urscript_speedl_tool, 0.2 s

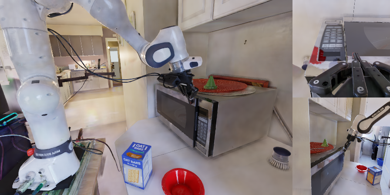R 209 205 624, 34 93 14, -38 0 93, 0. Camera 491, -1 27 96, 100 4 0

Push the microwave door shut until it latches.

speedl(in_tool([-0.014, -0.001, 0.007, 0.00, 0.00, 0.00]), a=5)
rq_move(255)
